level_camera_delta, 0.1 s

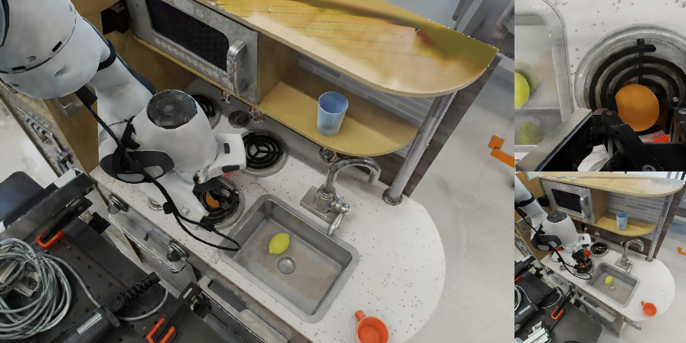R -90 815 453, 9 99 11, -80 0 60, 40. Camera 849, 0 84 54, 100 0 0

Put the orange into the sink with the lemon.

R521476478499500501461
